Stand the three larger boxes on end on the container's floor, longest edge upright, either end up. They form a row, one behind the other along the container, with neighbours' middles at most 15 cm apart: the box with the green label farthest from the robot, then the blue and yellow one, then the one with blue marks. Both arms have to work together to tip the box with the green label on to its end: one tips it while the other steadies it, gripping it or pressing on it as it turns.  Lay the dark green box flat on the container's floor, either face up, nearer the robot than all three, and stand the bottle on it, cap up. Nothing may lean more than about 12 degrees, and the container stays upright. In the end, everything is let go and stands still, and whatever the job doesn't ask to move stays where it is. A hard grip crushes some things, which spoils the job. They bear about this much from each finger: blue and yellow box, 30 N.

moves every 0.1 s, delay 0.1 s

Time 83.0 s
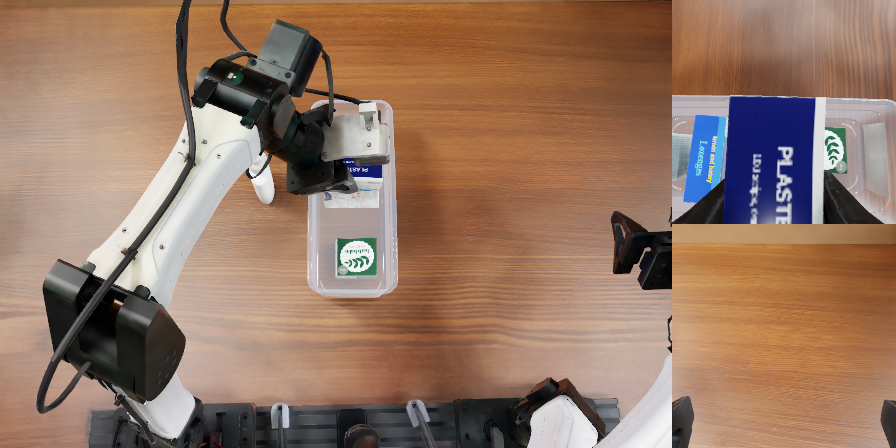C572 R599672307495551586600502505094 L504676321556583498501498400039

hold
hold
hold
L500513501
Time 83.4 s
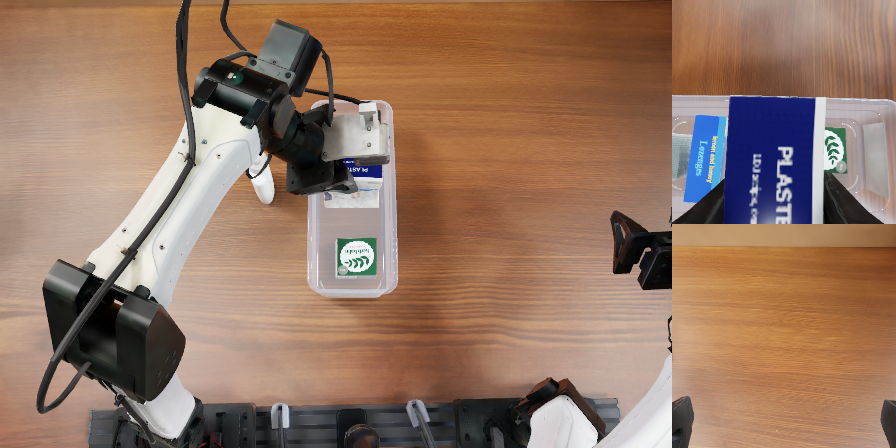C572 R599672307494551586600502505094 L504676321556583498501498400039

L499526502
L499538501
L499543500
L499541500
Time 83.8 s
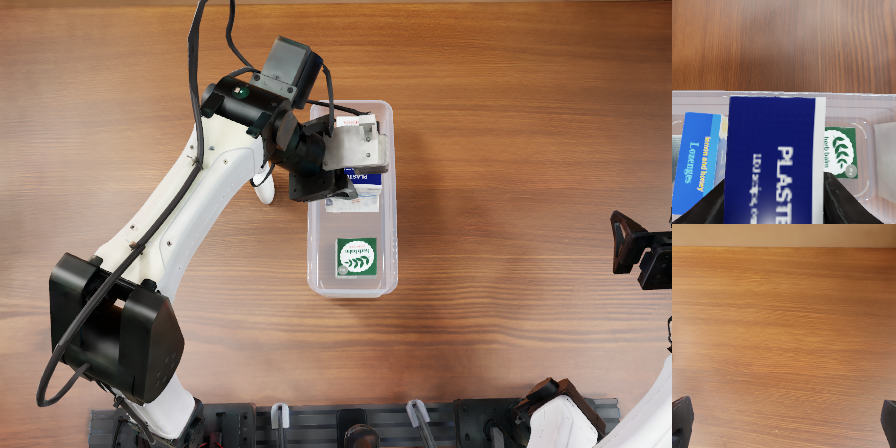C572 R599672307495551586600502505094 L504685322557582499501499400039

L498527500
L499525501
L500526503
L499529502
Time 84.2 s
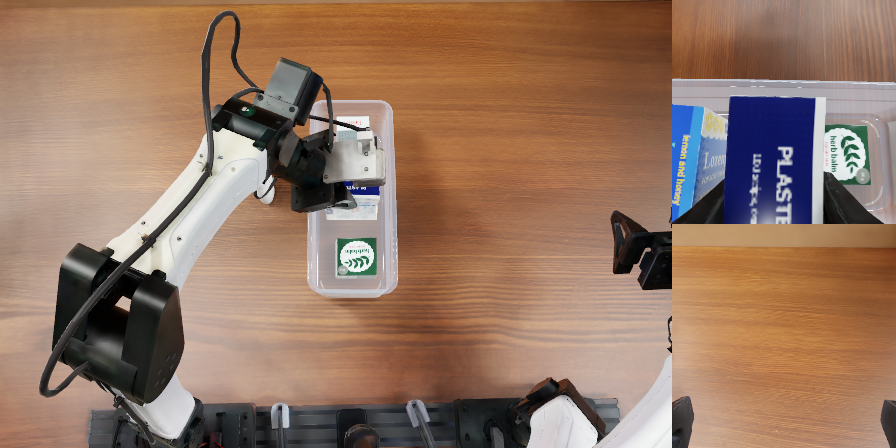C572 R599672307495551586600502505094 L504692322557582500501499400039

L499529501497500501500
L499527502496500502500
L499526501496500502500
L499524502496500501500
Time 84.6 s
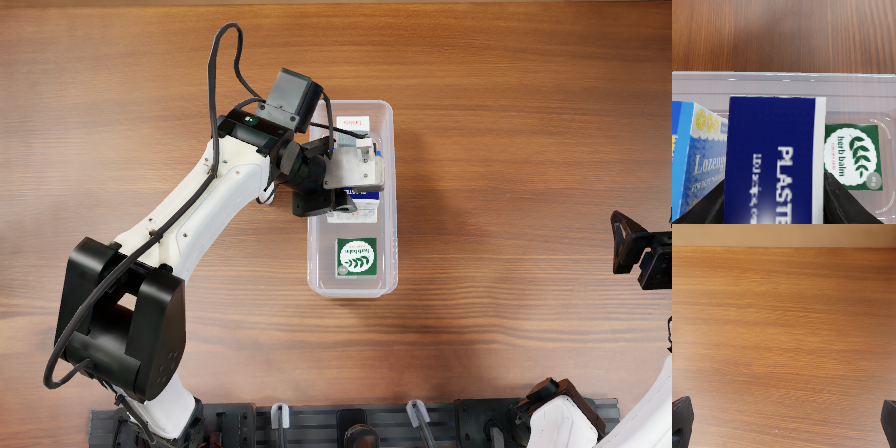C572 R599672307495551586600502505094 L504697322557582501501501400039

L499524501496500501500
L499524501496500502500
L499524501496500502500
L499521501497500501500
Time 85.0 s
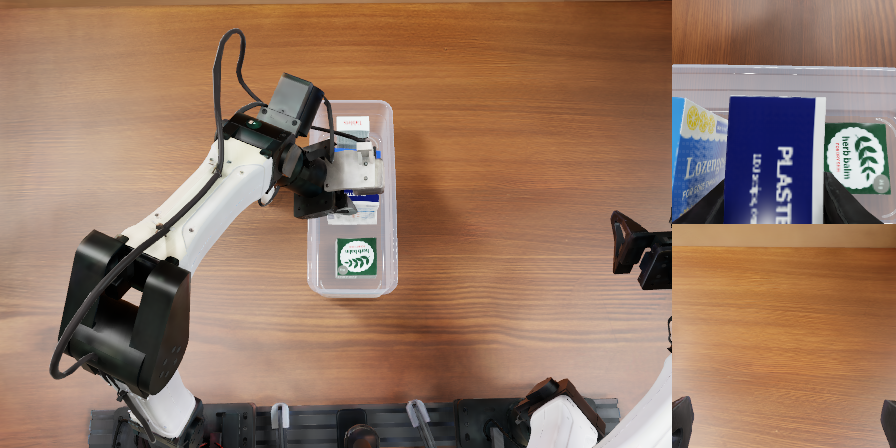C572 R599672307495551586600502505094 L505700322557582501501500400039

L499518501497500501500
L499516500496500502500
L499515501496500502500
L499514501497500501500
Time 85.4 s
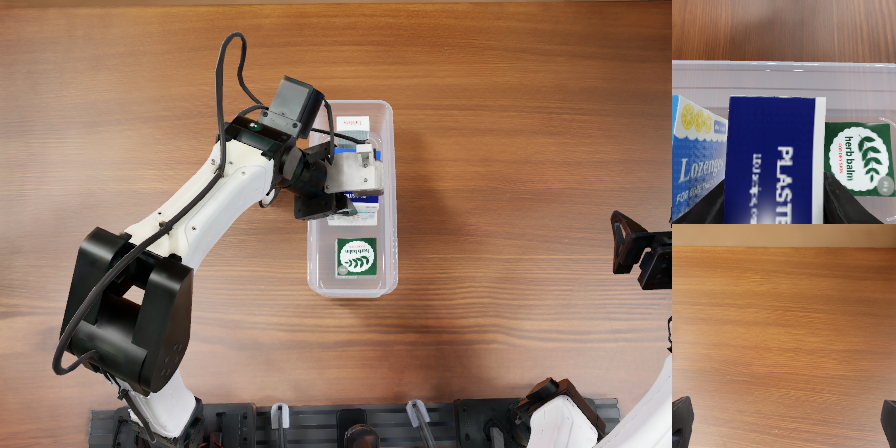C572 R599672307495551586600502505094 L505702322557582501501500400039

L499513501497500501500
L499510501
L499506501
L500502501
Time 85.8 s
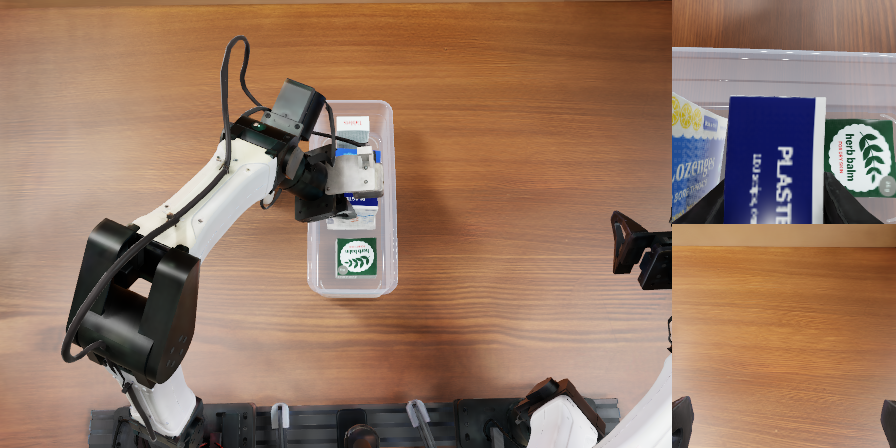C572 R599672307495551586600502505094 L504705322556583498501497400039

L500500501
hold
L500500501500500500515
L500500500500500500515
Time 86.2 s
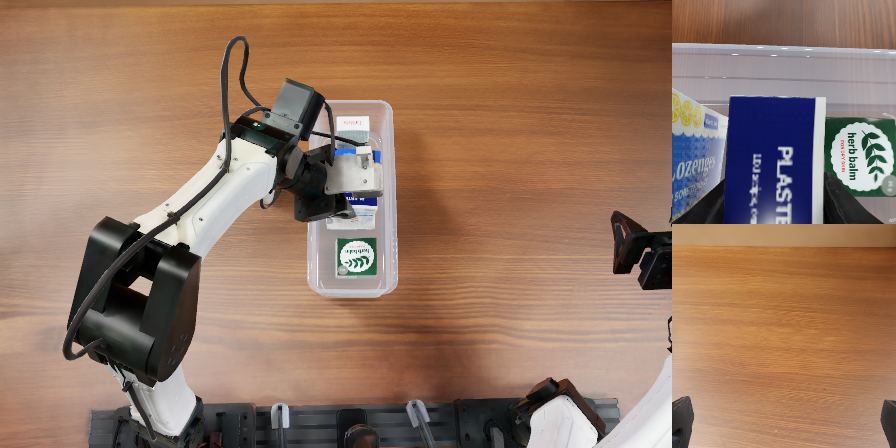C572 R599672307495551586600502505094 L504705322556583499501498400042

L501500500500500500509
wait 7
L502494502
L503488505
L501469506500497500500
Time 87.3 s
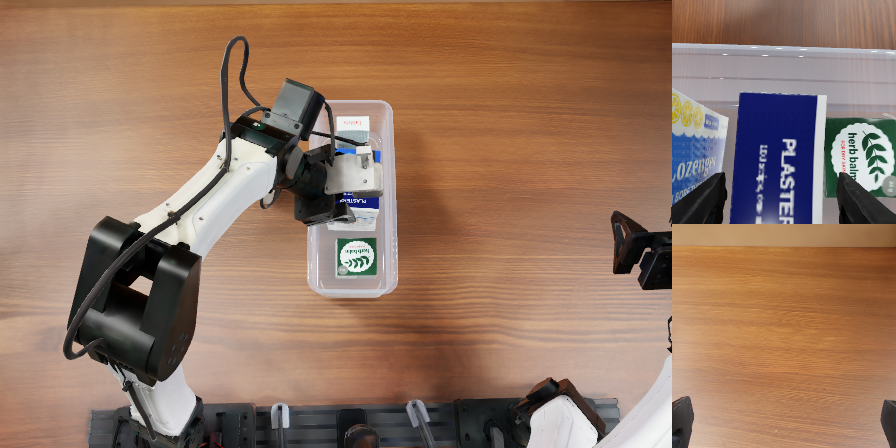C572 R599672307495551586600502505094 L504705322556583498501497400054

L498452505500493500500
L493456505501485500500
L487461506503478500500
L482471505503473501500
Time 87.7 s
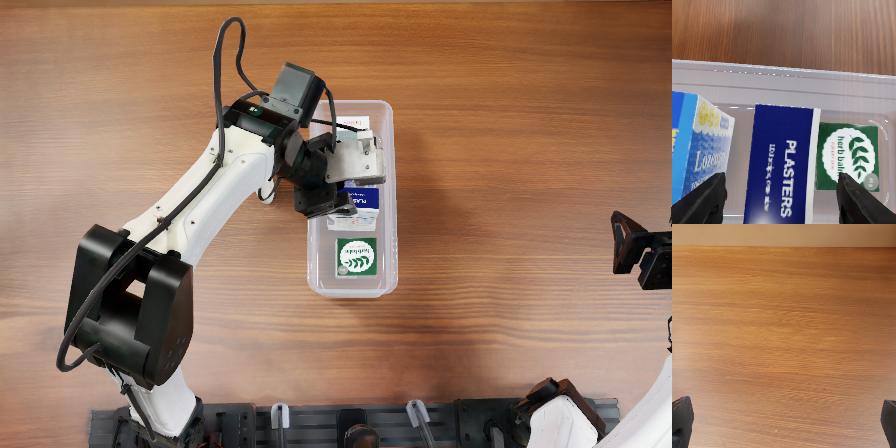C572 R599672307495551586600502505094 L504696323556583500507495400054

L477484502500471502500
L474492501497469503500
L473494501497468503500
L474492502498468503500
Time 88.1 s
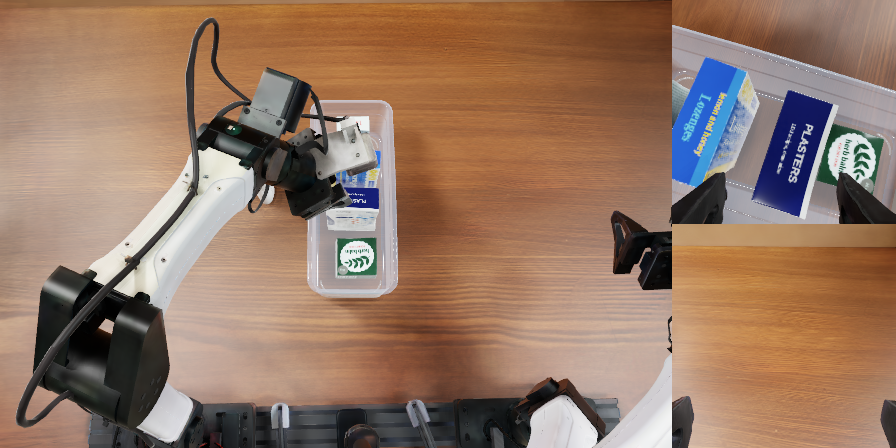C572 R599672307495551586600502505094 L500692324554583515532496405054

L474491502498468503500
L473491503499467502505
L473492503499467502505
L472492503499467503500
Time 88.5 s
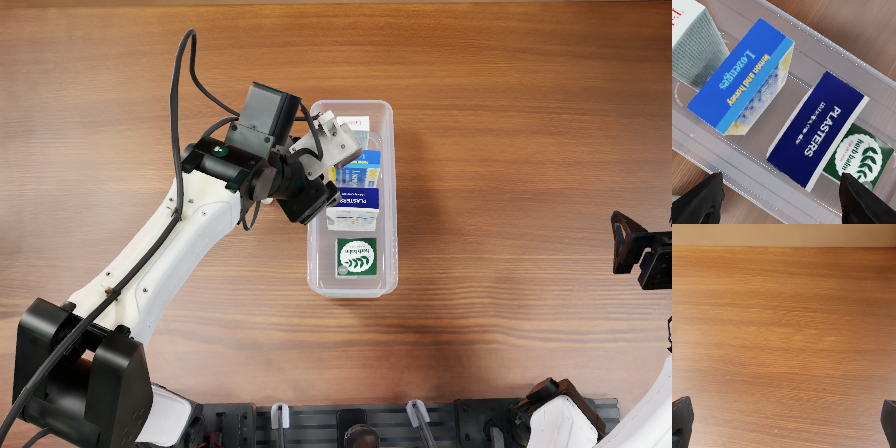C572 R599672307495551586600502505094 L494691325546585527557495418057

L472491503500467503500
L473492503501467503500
L473491502501467502500
L473491502501467502500
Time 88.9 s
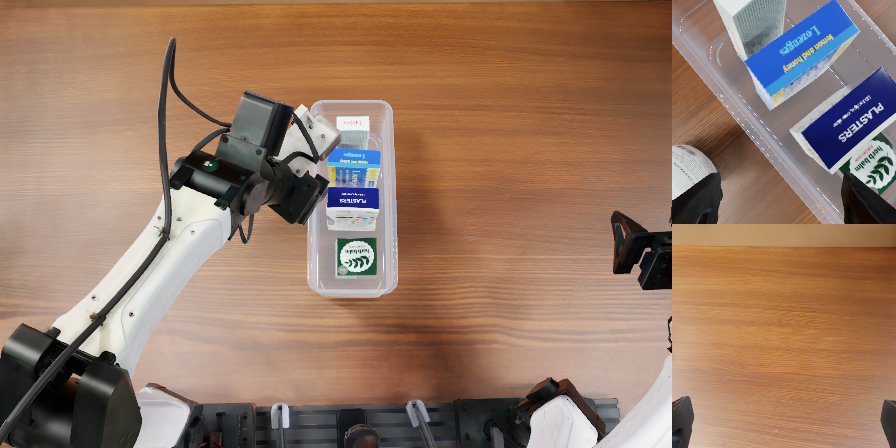C572 R599672307495551586600502505094 L487690325534586537578495438058

L473491502501468502500
L474491500501468503505
L474492498501468503505
L474491498501468503500
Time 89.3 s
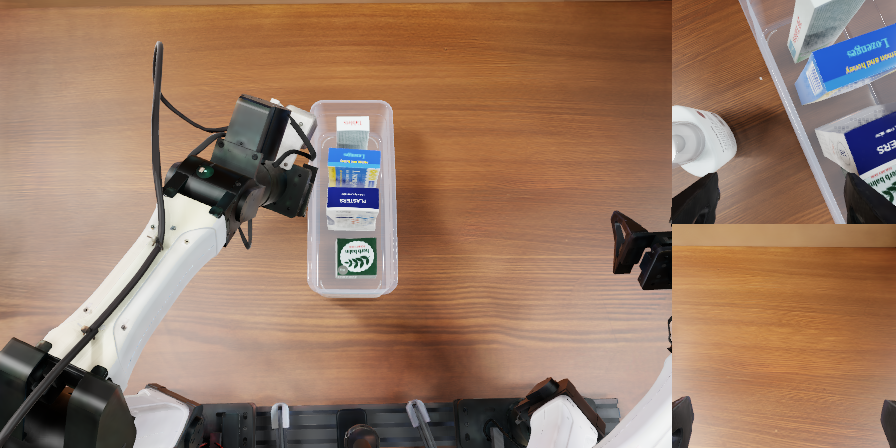C572 R599672307495551586600502505094 L482689327524587543591495460061

L474490498501469503500
L480489499503476503500
L484486502504479502500
L485485502504481502500
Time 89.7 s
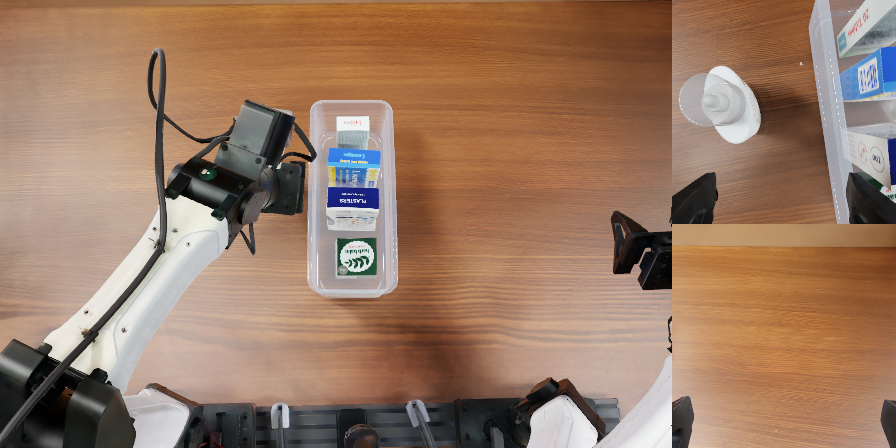C572 R599672307495551586600502505094 L475691326508589544599498487063

L485484502504481502500
L487484504505483502500
L488485504505484502500
L488486503504484503500
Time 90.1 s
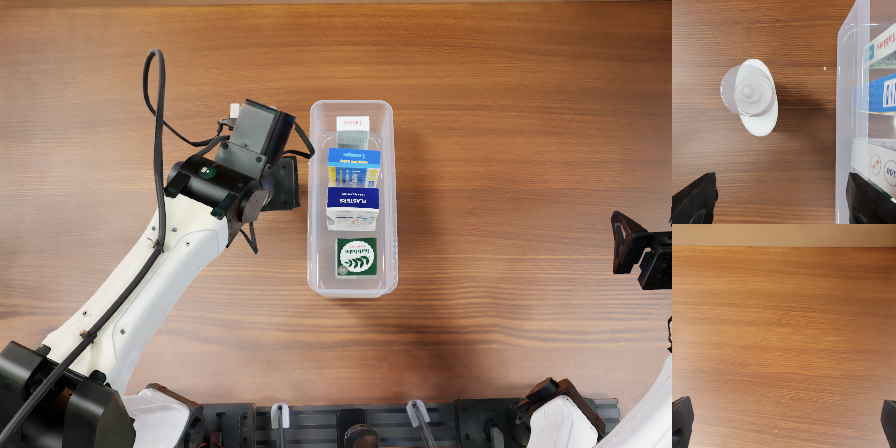C572 R599672307495551586600502505094 L472690326500589545600498503063

L489488502504486503500
L492489503504489503500
L494491503503493503500
L496491502503495503500
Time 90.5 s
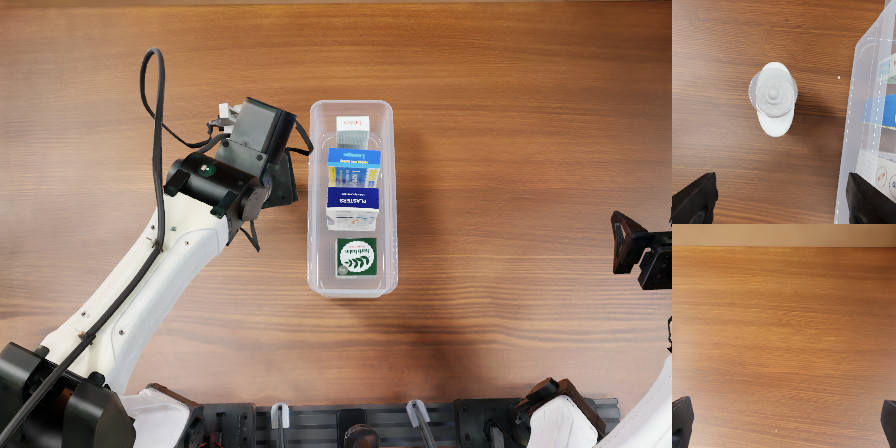C572 R599672307495551586600502505094 L470688326495589545599499513063

L496492502503497503500
L496492502503497503500
L497492502503498502500
L498494501
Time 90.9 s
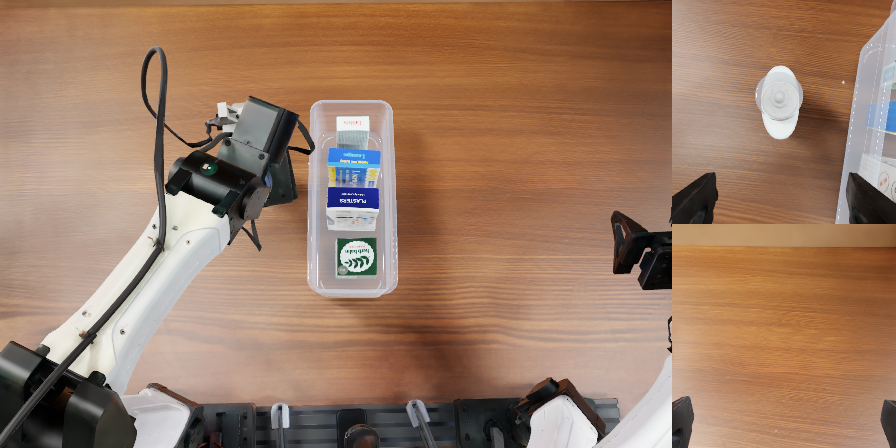C572 R599672307495551586600502505094 L470688326493589546599500515063

L499496500
L499497500
L500497500
L501497499
